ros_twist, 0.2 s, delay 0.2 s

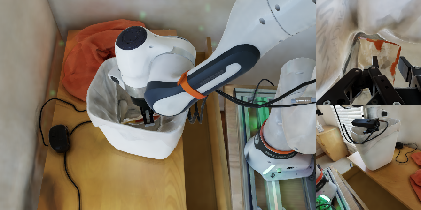R 392 -26 167, -9 1 -100, -23 97 3, 38. Camera 332 433 1022, 4 -51 -86, -100 -7 0

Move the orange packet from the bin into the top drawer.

twist: {linear: {x: 0.000, y: 0.000, z: 0.000}, angular: {x: 0.00, y: 0.00, z: 0.00}}
gripper: {position: 0.037}
